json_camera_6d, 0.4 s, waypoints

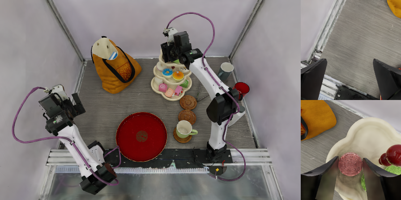R 94 -253 921, -38 -40 83, 88 -43 19, 42. L -392 51 817, -30 -27 92, 91 -38 18, 86. Camera 963, -4 -50 -86
{"right": {"position": [0.094, -0.253, 0.921], "rotation": [-0.279, -0.808, -0.518, 0.882, -0.429, 0.194], "gripper": 0.042}, "left": {"position": [-0.392, 0.051, 0.817], "rotation": [-0.300, -0.885, -0.355, 0.906, -0.381, 0.183], "gripper": 0.086}}

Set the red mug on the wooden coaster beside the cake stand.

{"right": {"position": [0.093, -0.257, 0.922], "rotation": [-0.266, -0.804, -0.531, 0.886, -0.421, 0.193], "gripper": 0.053}, "left": {"position": [-0.392, 0.051, 0.817], "rotation": [-0.300, -0.885, -0.356, 0.906, -0.381, 0.183], "gripper": 0.086}}
